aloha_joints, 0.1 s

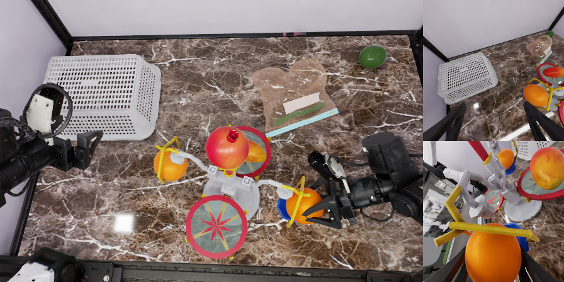R joints 33 70 37 -23 -59 -7, 156 -146 158, -16 89 -42, 75 -16 -64, 65. L joints -15 51 63 -47 4 3, 269 313 291, 75 -28 -59, -35 -94 0, 93. Camera -6 -5 850, 41 8 -91, 4 -100 -7
[-0.270, 0.894, 1.095, -0.826, 0.062, 0.051, 0.98, 0.570, 1.216, 0.651, -0.401, -1.028, -0.120, 0.68]

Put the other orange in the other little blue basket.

[-0.270, 0.894, 1.095, -0.826, 0.062, 0.051, 0.98, 0.573, 1.218, 0.648, -0.370, -0.992, -0.099, 0.57]
